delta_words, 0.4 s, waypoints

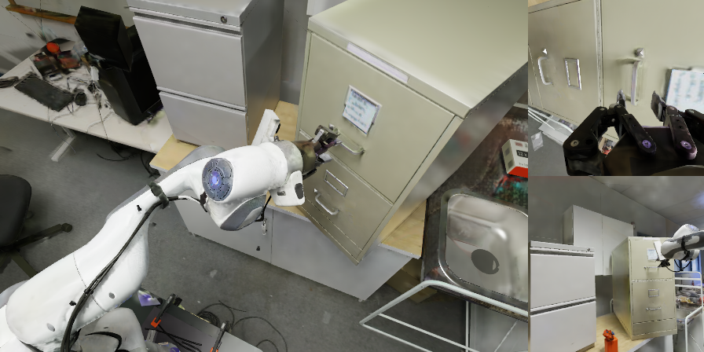R 158 545 469, 68 46 57, 36 -89 29, 38. Camera 1105, 0 81 58, 100 1 0

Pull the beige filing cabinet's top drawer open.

R right 40 down 22 away 31 tipaway 0 open 1
